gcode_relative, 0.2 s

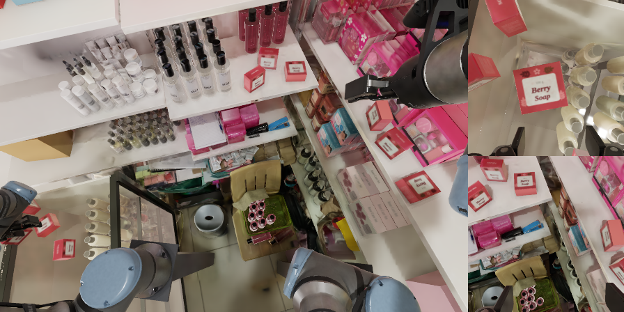R 374 -227 591, 48 1 -88, 2 -100 -1, 88. L 81 820 119, 8 8 -99, 57 -82 -2, 62. Camera 77 2 937, 41 8 -91, 10 -99 -5

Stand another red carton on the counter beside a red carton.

T2 G91 G1 X26.0 Y45.2 Z0.9 A1.9 B-2.3 C6.8 S62.0
